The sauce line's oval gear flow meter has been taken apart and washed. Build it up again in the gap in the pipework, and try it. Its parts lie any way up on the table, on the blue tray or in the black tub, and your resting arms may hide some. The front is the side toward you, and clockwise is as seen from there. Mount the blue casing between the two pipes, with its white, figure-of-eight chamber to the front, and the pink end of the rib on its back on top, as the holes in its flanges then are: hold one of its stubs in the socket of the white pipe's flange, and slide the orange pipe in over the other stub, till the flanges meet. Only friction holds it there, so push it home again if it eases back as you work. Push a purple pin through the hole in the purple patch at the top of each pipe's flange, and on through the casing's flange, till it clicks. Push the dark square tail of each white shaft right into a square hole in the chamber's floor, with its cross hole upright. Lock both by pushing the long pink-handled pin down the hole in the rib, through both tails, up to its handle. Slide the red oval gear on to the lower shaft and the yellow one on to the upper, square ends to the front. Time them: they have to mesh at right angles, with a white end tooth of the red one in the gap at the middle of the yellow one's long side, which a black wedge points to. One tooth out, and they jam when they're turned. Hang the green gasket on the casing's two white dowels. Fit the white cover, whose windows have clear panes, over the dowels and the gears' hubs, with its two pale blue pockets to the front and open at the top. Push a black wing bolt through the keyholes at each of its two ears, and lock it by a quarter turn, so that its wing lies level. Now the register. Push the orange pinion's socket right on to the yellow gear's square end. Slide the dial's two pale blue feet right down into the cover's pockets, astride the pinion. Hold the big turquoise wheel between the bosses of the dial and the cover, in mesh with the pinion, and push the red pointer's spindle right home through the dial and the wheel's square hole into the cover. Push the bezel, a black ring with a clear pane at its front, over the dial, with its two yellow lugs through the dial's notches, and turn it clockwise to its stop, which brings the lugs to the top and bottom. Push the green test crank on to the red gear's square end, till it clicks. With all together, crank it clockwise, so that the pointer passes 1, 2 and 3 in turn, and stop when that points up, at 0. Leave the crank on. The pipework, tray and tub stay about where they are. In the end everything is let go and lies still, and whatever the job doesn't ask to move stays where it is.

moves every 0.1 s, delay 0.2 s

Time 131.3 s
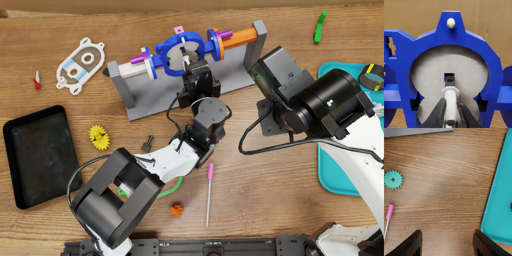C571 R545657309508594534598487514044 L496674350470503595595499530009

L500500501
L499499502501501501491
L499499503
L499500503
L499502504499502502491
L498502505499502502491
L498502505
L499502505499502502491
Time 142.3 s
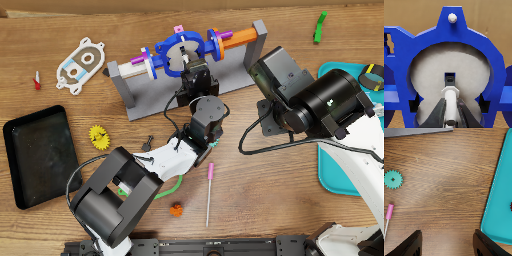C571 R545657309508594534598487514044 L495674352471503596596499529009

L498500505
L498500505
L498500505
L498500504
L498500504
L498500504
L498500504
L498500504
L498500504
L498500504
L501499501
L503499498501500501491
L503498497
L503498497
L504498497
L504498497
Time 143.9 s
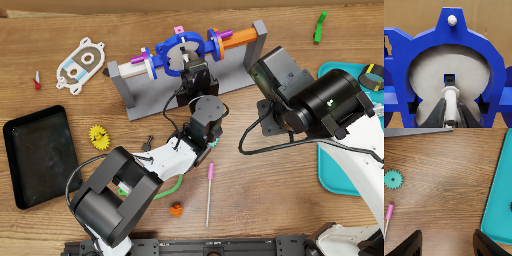C571 R545657309508594534598487514044 L495674352472503596596498528009

L504498497
L502498499
L500498500
L499498503501501501491
L498498504
L498499505
L499499504500502501491
L500499502
hold
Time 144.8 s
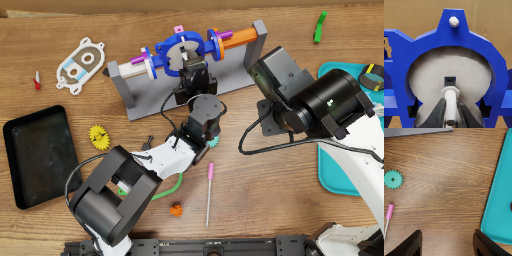C571 R545657309508594534598487514044 L495674353473503596596498527009

hold
hold
hold
hold
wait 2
L500499501500499501491
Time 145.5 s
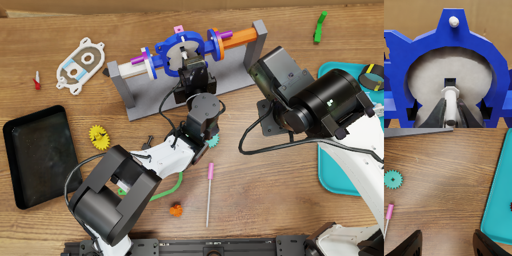C571 R545657309508594534598487514044 L494674354474503596596499526009

L498499503500498502491
L497499507500498503491
L496499510500497503491
L497499510500497503491
L496499510500497502491
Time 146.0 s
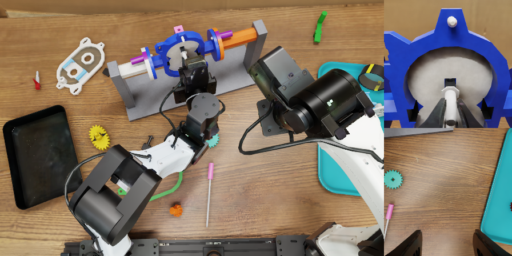C571 R545657309508594534598487514044 L494674354473503596596501527009

L495498511
L494498514
L494498513
L493498514
L492498514
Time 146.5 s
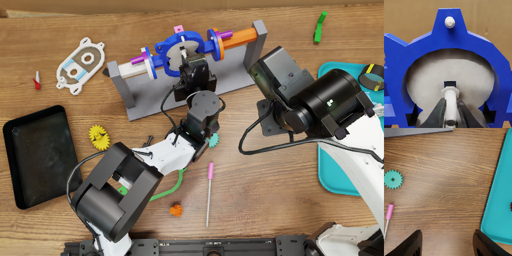C571 R545657309508594534598486514044 L494674355472502596596503528009

L492498513
L492498512
L492498512
L492498512
L492498512
L492498512
L492498512
L492498512
L492498512
L492498512
L492498512
L492498512
L492498512
L494495508501498499491
L496492504501498497491
L496492505501498497491
L496492505502498497491
L499495505500499500491
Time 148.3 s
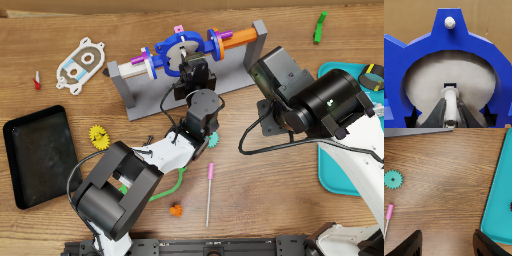C571 R545657309508594534598486514044 L494674356472502596596502528009

L502498505499501503491
L497501505499499501491
L493504505499498500491
L492504505499497500491
L492505505499497500491
L493504505499497500491
L490501505500496497491
L488498505502495495491
L489498506501496496491
L491499508500497498491
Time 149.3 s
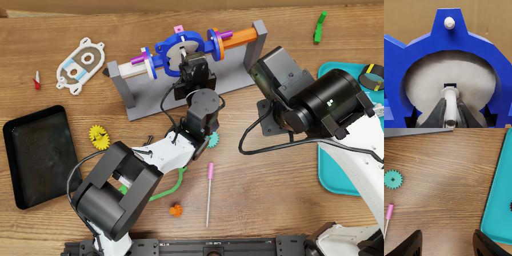C571 R545657309508594534598486514044 L494674356472503596596503528009

L493498509500497499491
L494498510500498500491
L494498509
L494498509
L494498509
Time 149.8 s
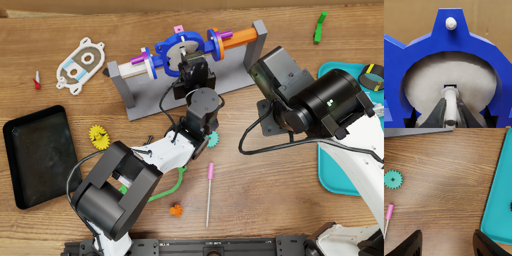C571 R545657309508594534598486514044 L494674356472503596596502527009

L494498509
L494498509
L494498509
L494498508
L494498508
L494498508
L494498507
L494498507
L494498507
L495498507
L494498507
L494498507
L495498507
L494498507
L494498507
L494498507
L493498508
L493498508
L493498508
L493498508
L493498508
L493498508
L493498508
L493498508
L493498508
L493498508
L493498508
L493498508
L493498508
L493498508
L493498508
L496498508500499500509
L499499508
L501499508500501500500
L501499507
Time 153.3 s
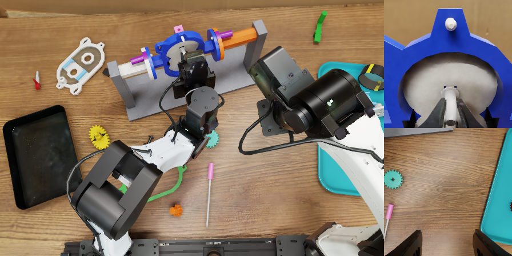C571 R545657309508594534598486514044 L494674357472503596596502528010

L501499506
L501499505
L502499505
L501499505
L501499505
L502499505
L502499505
L501499505
L501499505
L502499505
L501499505
L502499505
L502499505
L501499505
L501499505
L502499505
L502499505
L501499505
R493504508501498503500 L501499503500500500523
R486508516502495507500 L500498500500500500523
R474515533503489514500 L501499497500499500512
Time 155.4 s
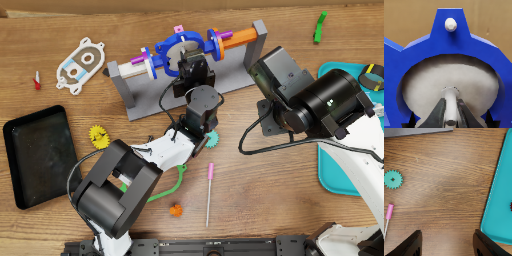C571 R545657309508593535598487514044 L493674358472503596596502528015

R464523543503484518500 L502500496
R459525551506477521500 L503500493
R458525553508471522500 L504500490
R464519551513467521500 L506500482
R468514549517464519500 L506500475
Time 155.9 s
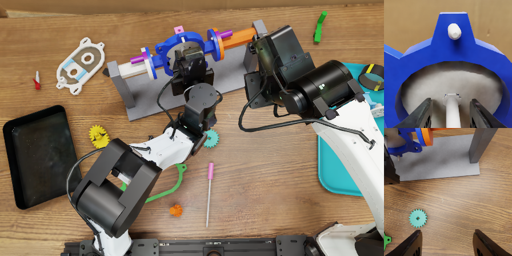C571 R534660330482585550597506525044 L493674359473503596596502527032

R475510541521463515500 L510500462
R481507536525463513500 L510496453
R488504526528464509500 L516498459497501500500
R493502520531465507500 L521504468493504502500
R496502514531466506500 L528518484484509502511
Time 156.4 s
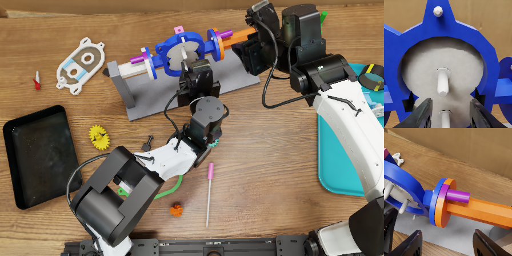C571 R527661357445555563579509560044 L498676351475505597597505524032

R498504512531466505500 L534526496479513501511
R496509505524471504500 L539524500476515495506
R494512498517475503500 L544524499473515491500
R492511491508482502500 L537532488468512490500
R492508489503487501500 L532536479465509490500
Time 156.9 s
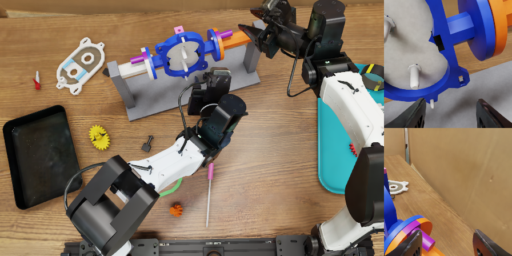C571 R530658370422521559556481580044 L507689347486536592597525504043

R494505490501492501500 L523533467462504489500
R495505492500494501500 L517528461461500490500
R497506494499495501500 L510518453462494490500
R497507494499496501500 L505512448462490492500
R498507496499497501500 L501505443462487494500
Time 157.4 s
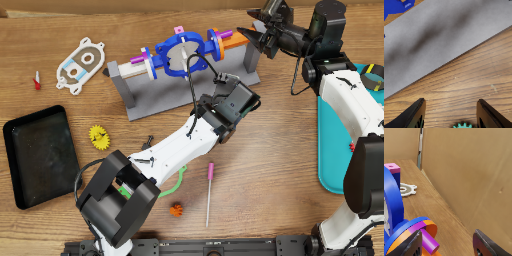C571 R529659369417517553549476584044 L513703335494579562596522482043

R499506498 L500500443462485495500
R500504499 L505505449462487495500
L510512455462489493500
L513517467469493493500
L514515474475495493500
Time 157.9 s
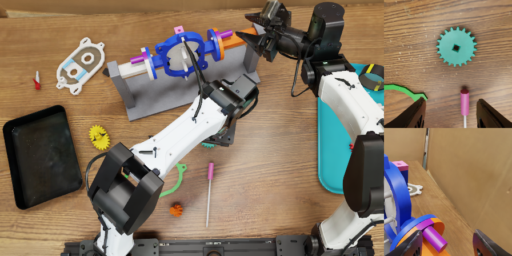C571 R528660367415517549546478586044 L509706311491600502598510486043

L512507485486498495500
L508502491494499497500
L504500495
L502500497
L500500498
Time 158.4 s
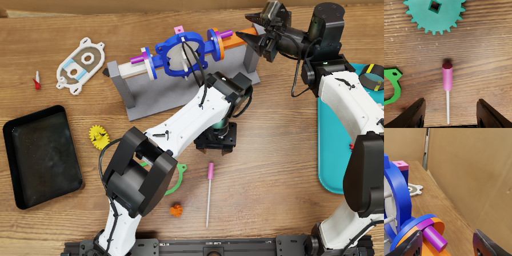C571 R528660367415517549546478586044 L512710303499597475600499491043

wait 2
L500506495
L499513493
L496524488
L493529482
L492526481499499503500
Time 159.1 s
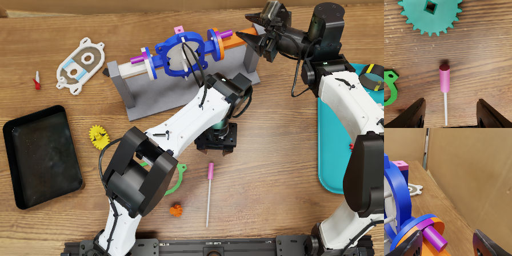C571 R528660367415517549546478586044 L513712303500597475600498491043

L494521484
L496517487
L497514489
L497512490
L496511490
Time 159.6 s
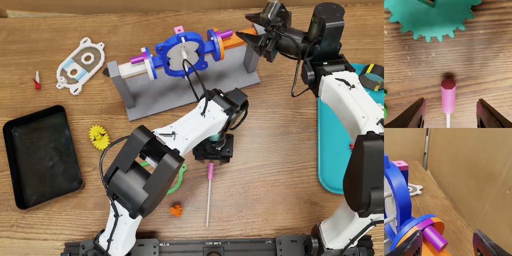C571 R528660367415517549546478586044 L512722299499597474600499491043

L496510490
L496510490
L497511491
L496512490
L496510490499500503500
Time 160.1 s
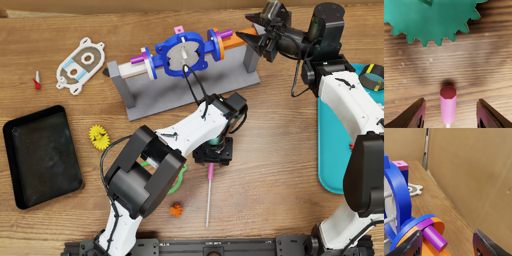C571 R528660367415517549546478586044 L512725298500597475600498492043

L496508490498500503500
L496507492499500503500
L496507492
L496507492499500503500
L496507492499500503500
L497505494
